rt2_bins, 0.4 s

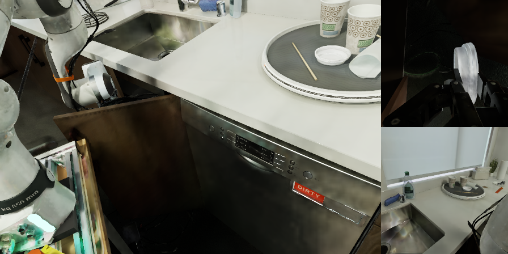R 216 443 455, -3 -20 -98, -87 -47 12, 22. Camera 274 -494 1207, 20 72 -67, 90 -41 -17

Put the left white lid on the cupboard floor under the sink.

0 137 130 90 119 124 139 255
